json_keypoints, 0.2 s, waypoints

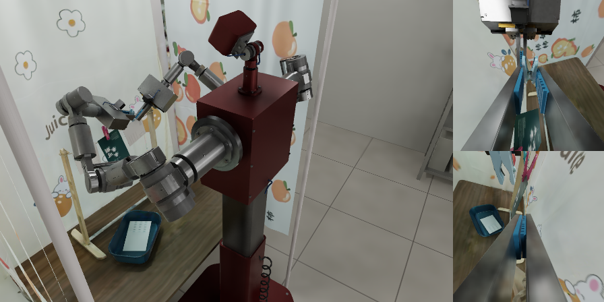R 536 -44 459, 27 72 -63, 94 -6 34, 1. L 508 22 504, 11 -85 -52, -94 7 -32, 15. Camera -437 756 1142, 46 -68 -58, -83 -56 0
{"right": {"points": [503.3, -131.0, 535.5, 526.0, -43.6, 455.8, 546.0, -44.9, 463.0]}, "left": {"points": [494.7, 123.5, 566.9, 491.8, 23.3, 498.7, 524.5, 20.7, 509.9]}}

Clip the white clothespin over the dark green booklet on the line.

{"right": {"points": [503.3, -130.9, 535.4, 526.5, -43.6, 455.8, 545.3, -44.7, 462.5]}, "left": {"points": [509.6, 121.8, 569.8, 509.5, 17.4, 508.8, 536.9, 15.5, 518.9]}}
